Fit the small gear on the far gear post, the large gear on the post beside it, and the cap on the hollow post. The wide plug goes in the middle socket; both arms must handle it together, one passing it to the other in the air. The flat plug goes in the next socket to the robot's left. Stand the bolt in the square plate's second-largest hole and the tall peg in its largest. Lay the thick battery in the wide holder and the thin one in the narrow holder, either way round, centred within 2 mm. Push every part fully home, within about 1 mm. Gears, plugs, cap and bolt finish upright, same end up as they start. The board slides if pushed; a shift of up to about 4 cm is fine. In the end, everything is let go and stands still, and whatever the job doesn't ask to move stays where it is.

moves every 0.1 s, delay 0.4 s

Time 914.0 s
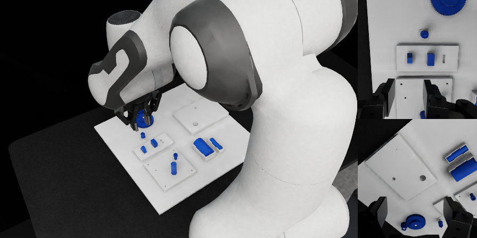C547 R529671449471596502494501400060e630558385 L471687418502600503584497555030e522559335

L504495490498498500500
L503494491
L503494493
L503495495
L502497498
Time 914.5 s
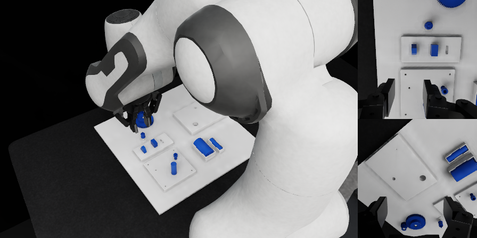C547 R529671449471596502494501400060e630558385 L472686415502600502583497555030e523558330

L502499500
L501501501
L501502502
L500502502
L499502502
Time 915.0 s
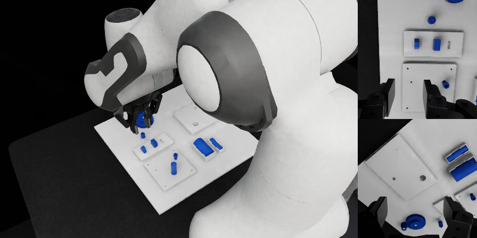C547 R529671449471596502494501400060e630558385 L472684413502600502583497556030e523558327

L498502501
L498502501
L498501501
L498501501
L498501502
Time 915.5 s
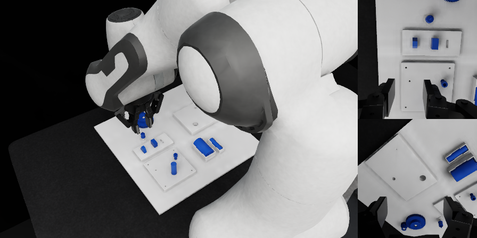C547 R529671449471596502494501400060e630558385 L473685413502600502583497556030e523558327

L498501502
L498501502
L498501502
L498501502
L498501502
L498501502
L498500502
L499500502
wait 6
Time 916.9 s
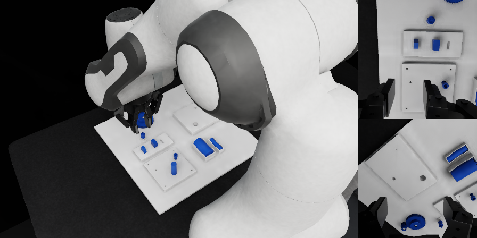C547 R529671449471596502494501400060e630558385 L472685413502600502583497556030e523558328

hold
hold
hold
hold
hold
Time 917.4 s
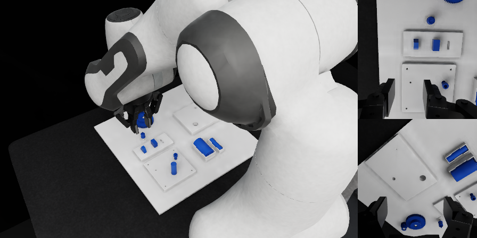C547 R529671449471596502494501400060e630558385 L472685413502600502583497556030e523558328

hold
hold
hold
hold
hold
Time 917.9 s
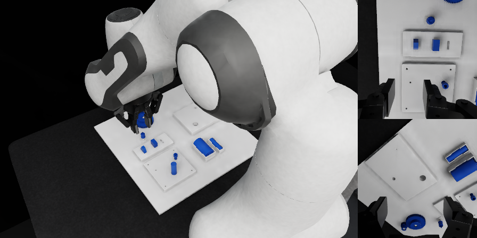C547 R529671449471596502494501400060e630558385 L472685413502600501583497556030e523558328

done
